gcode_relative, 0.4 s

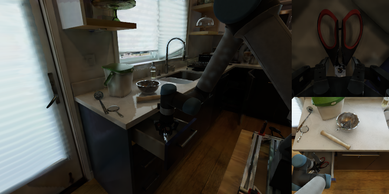R 541 78 -101, 10 -12 -99, -74 -67 0, 45. Camera 156 657 393, 63 -68 -36, -74 -67 -2

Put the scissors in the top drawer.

G91 G1 X-0.3 Y0.1 Z-9.6 A0.0 B0.0 C0.0 S10.8
